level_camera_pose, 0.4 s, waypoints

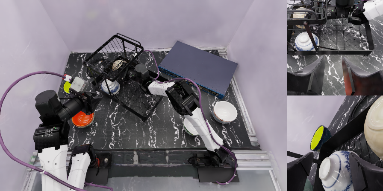R -189 741 597, -86 2 50, 32 80 51, 63. L -208 565 336, 54 27 80, 83 0 -56, 31. Camera 850, -2 86 51, 100 2 0
R453685399414502550532580551063 L448641334554527580583500444031

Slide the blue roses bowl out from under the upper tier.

R449690397414507550534581548063 L448641334554527580583500444030
